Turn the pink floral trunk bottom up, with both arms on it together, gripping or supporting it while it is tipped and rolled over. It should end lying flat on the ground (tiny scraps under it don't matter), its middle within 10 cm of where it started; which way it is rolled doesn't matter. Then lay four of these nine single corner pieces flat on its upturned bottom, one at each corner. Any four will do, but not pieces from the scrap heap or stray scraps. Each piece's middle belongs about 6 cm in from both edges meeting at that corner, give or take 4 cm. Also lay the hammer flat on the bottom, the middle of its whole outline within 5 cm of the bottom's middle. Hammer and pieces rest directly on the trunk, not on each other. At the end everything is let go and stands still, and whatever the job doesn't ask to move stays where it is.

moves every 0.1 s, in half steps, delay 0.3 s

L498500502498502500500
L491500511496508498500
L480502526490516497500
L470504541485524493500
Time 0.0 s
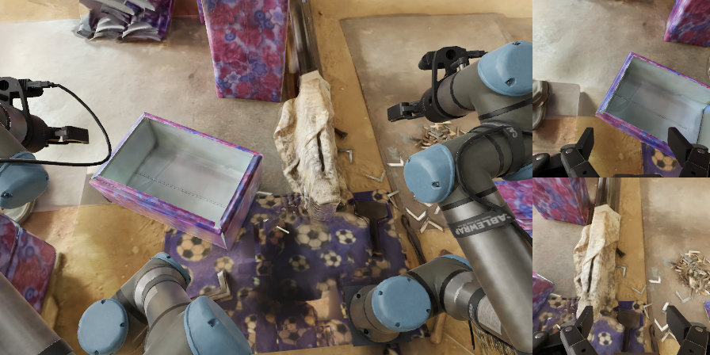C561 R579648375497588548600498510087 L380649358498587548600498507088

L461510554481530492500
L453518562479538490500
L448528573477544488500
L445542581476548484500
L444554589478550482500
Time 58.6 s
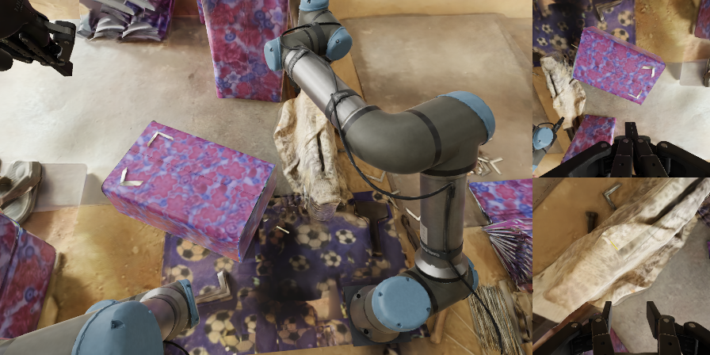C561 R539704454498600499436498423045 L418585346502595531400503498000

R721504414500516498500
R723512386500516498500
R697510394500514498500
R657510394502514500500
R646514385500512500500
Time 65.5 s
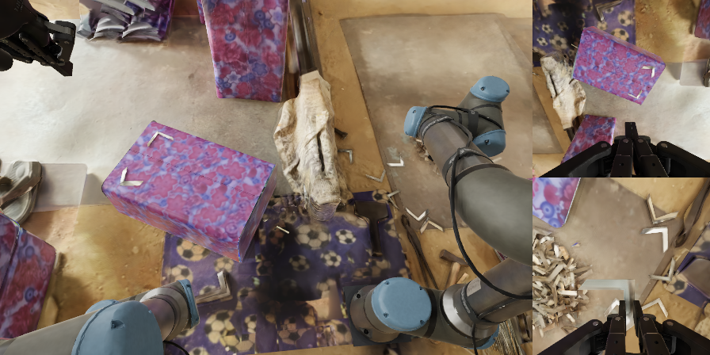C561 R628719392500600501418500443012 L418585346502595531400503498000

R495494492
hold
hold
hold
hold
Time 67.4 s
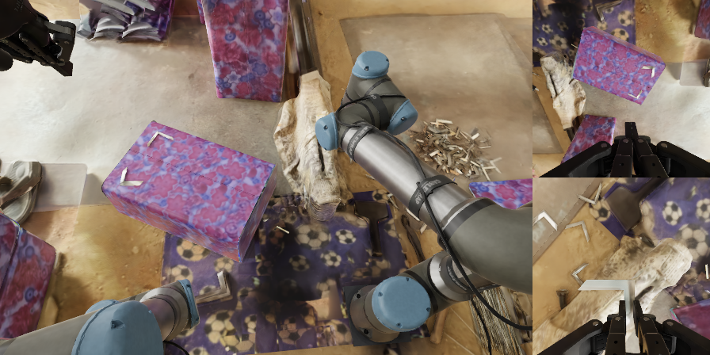C561 R547706395498600500436499423012 L418585346502595531400503498000

R279504367498476502490
R302504355498478502490
R330506351498480502490
R358504354498482502490
R385504364500484502490
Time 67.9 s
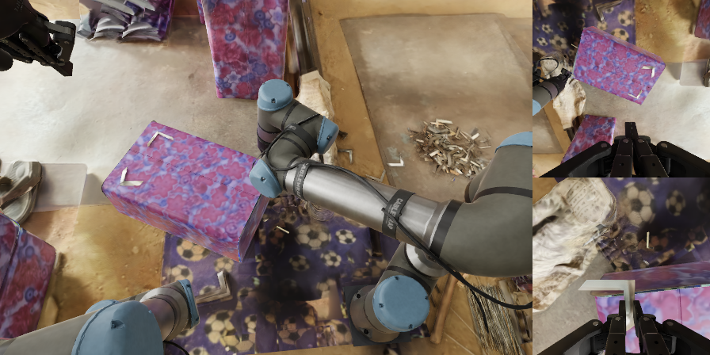C561 R487707367497600498454497411012 L418585346502595531400503498000

R411504383498486500490
R438502411500490500490
R463502447
R484500477
R496500496
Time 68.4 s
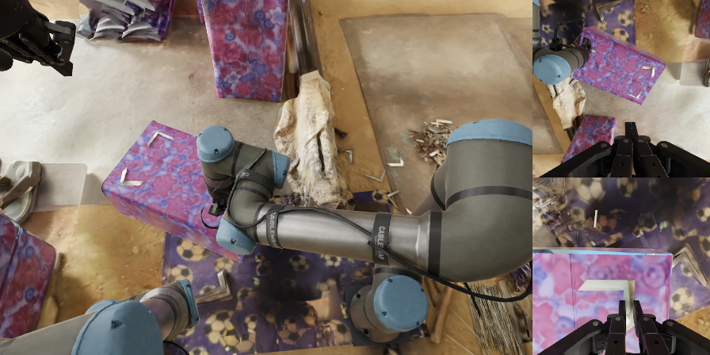C561 R464708340496600497465496406012 L418585346502595531400503498000

hold
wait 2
R498510500
R498518500
R500518500
R502518500
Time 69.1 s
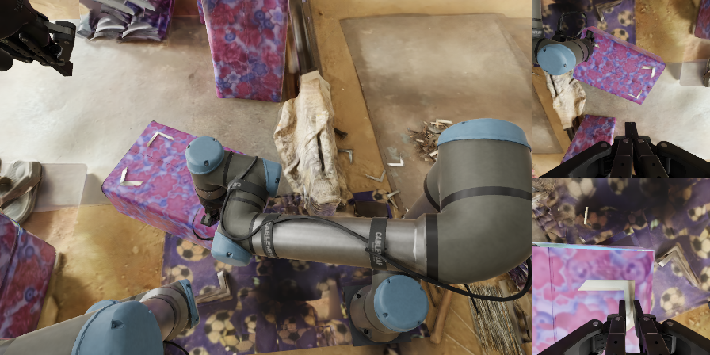C561 R460708335496600497466496406012 L418585346502595531400503498000

R502518498
R502522498
R502516500498500500537
R502512500498500500537
R502506500500500500538
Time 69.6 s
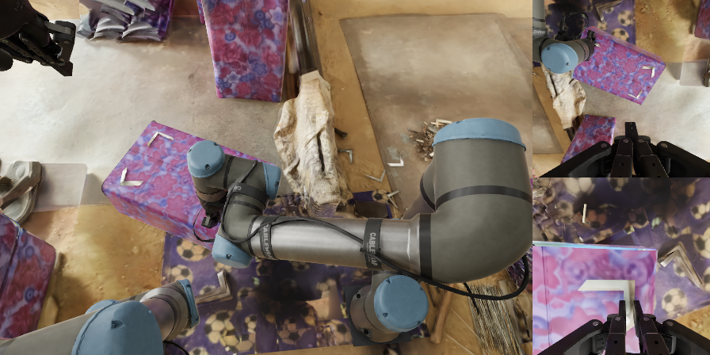C561 R460713335496600497466496406012 L418585346502595531400503498000

R502504500500500498526
R502500500500500498514
R502496500
R500484500
R500474500
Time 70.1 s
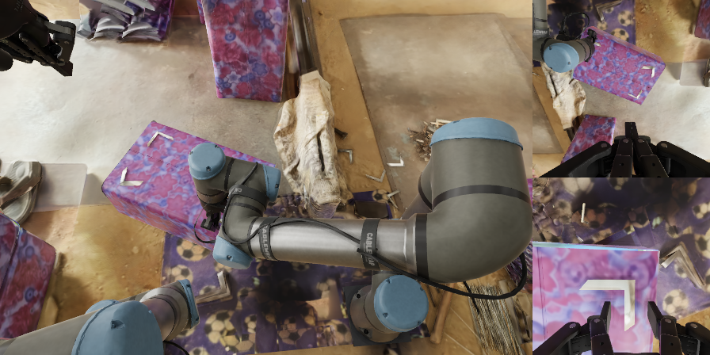C561 R460714335497600496466496406049 L418585346502595531400503498000

R500466500
R500468500
R500478500
R500490500
hold
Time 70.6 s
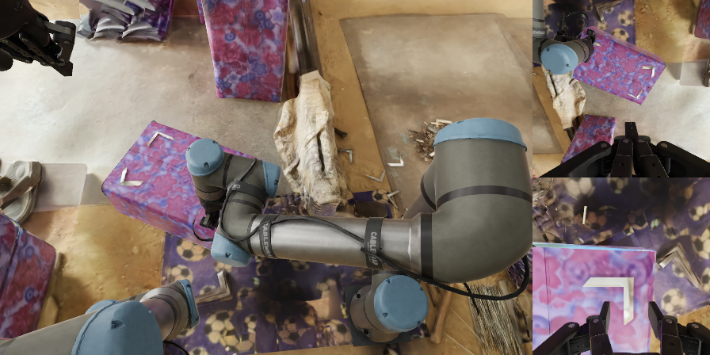C561 R460710335497600496466496406049 L418585346502595531400503498000

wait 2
R511498511
R538496543
R582496585502504500500
R629496619502506500500
R669496635504508500500
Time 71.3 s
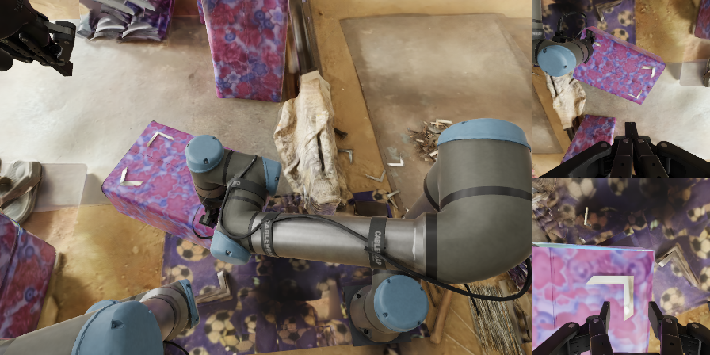C561 R461708337497600496466495406049 L418585346502595531400503498000

R701496637502508498500
R724498623502508498500
R738498599502508498500
R733500569502508498500
R717502543502508498500
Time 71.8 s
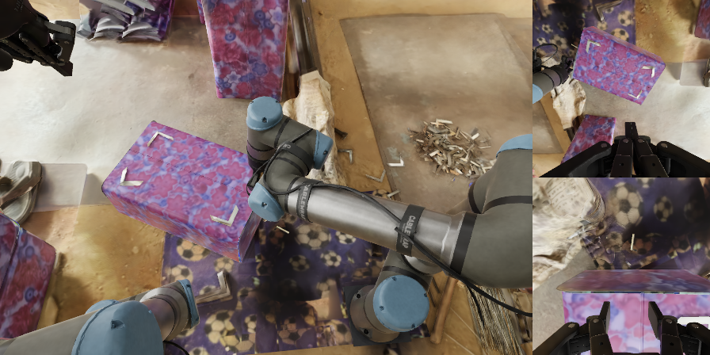C561 R496706364497600498462497408049 L418585346502595531400503498000

R685504522500508498500
R643504507500506498500
R588502500
R538502499
R510502499
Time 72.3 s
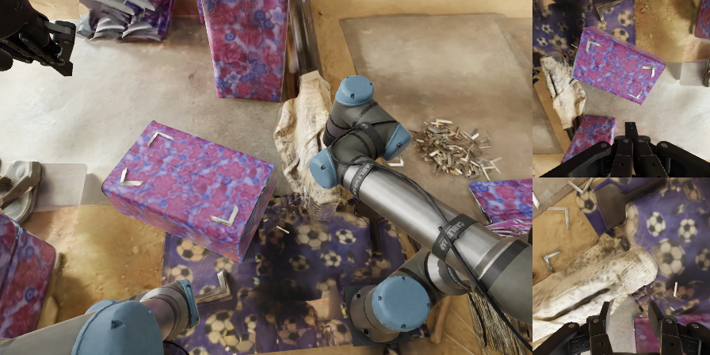C561 R544706377498600500456499410049 L418585346502595531400503498000

R502504498
hold
hold
hold
hold
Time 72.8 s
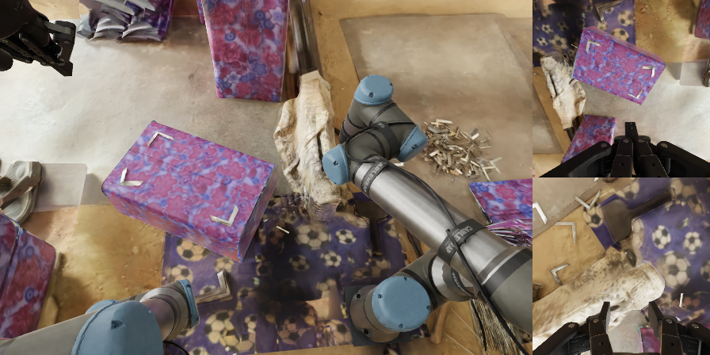C561 R552707377498600499455499411049 L418585346502595531400503498000

R507510509
R523538534500502500500
R552578564
R582618585500504498500
R612646588500504498500
R636664578500506498500
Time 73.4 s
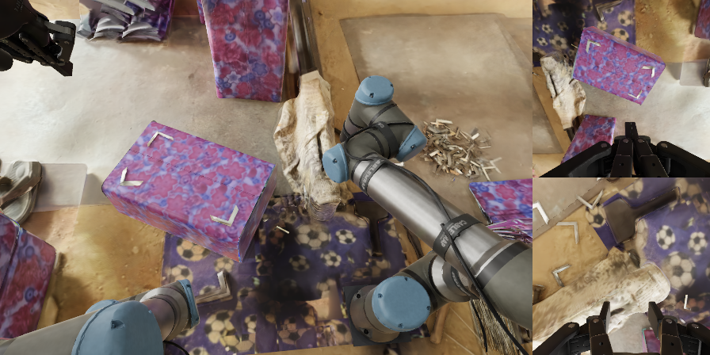C561 R556713382498600500454499411049 L418585346502595531400503498000

R650668557
R642654534500504498500
R617626512
R576582501
R536538497
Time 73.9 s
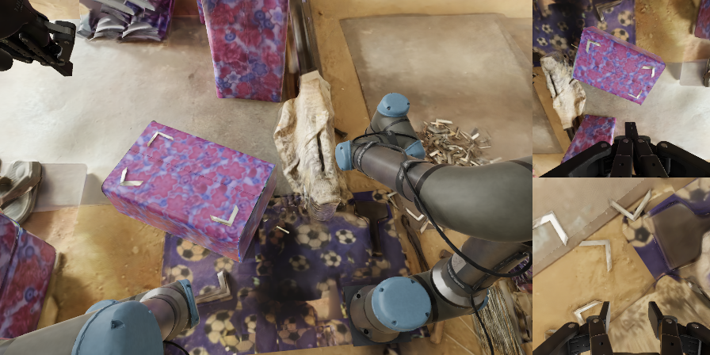C561 R582744398500600500452500412049 L418585346502595531400503498000

R508510499
hold
hold
hold
R500510500
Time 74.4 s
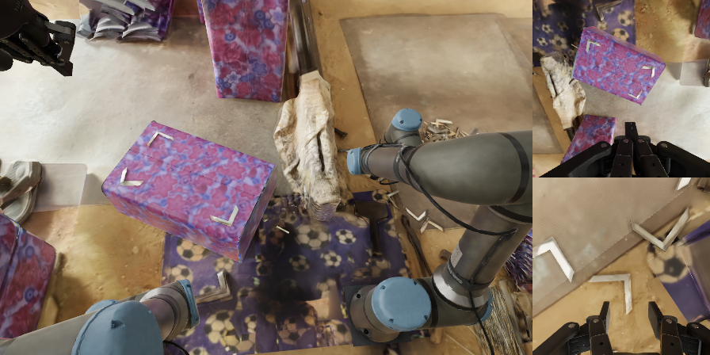C561 R595758399500600500451500413049 L418585346502595531400503498000

R500518500500502500500
R500524500
R500524498500502498500
R500526498
R502524500500500496500
R502516500
R500512500
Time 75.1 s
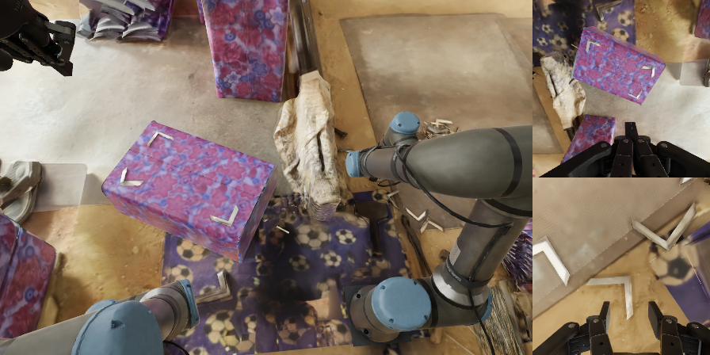C561 R595762399501600500450501413049 L418585346502595531400503498000

R498512498
R500512498
R500510500
R500506500500500500460
R500504500500500500460
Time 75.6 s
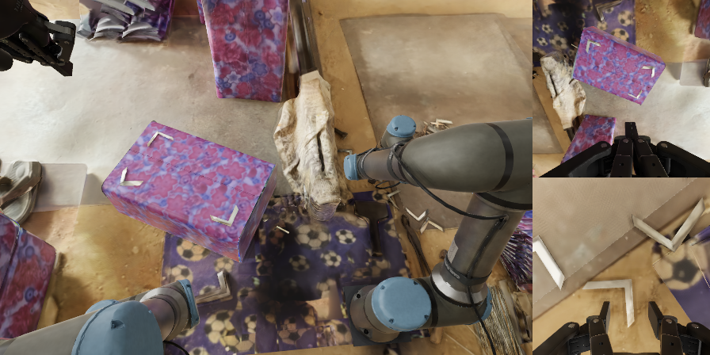C561 R595766399502600500450501413049 L418585346502595531400503498000

R500500500500500500460
R500500500500500500468
R500496498500500500483
R500498500500500500491
R500492498500500500491
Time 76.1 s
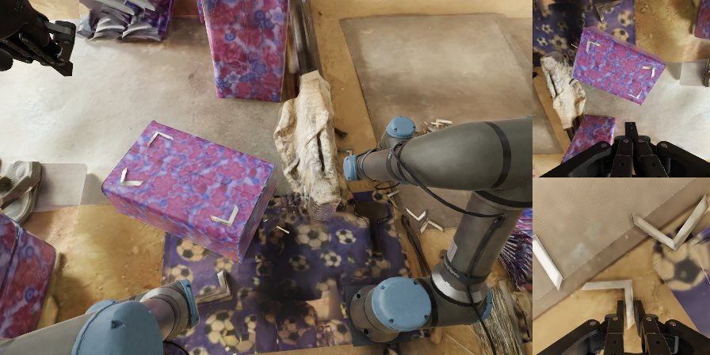C561 R595766399502600500450501413013 L418585346502595531400503498000

R500488500500500500491
R500478502
R500474500
R500470502
R500470502
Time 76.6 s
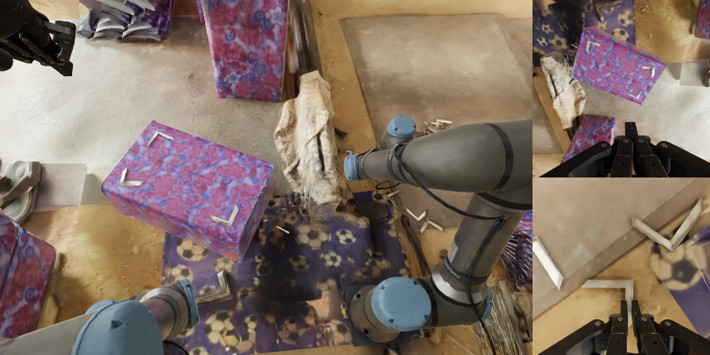C561 R595765398502600500450501413008 L418585346502595531400503498000

R500480502
R500490502
hold
hold
hold
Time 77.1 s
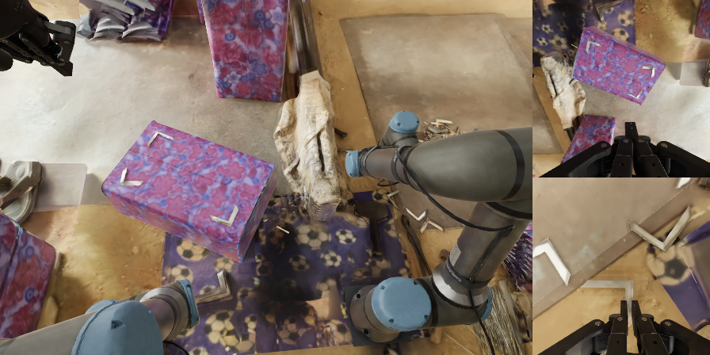C561 R595760398502600500450501413009 L418585346502595531400503498000

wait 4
R490486503500496500491
R463450511500486500491
R423400515500470500491
R390356510500458502491
R375330493500452502491
R377322475500450502491
R392332457500454502491
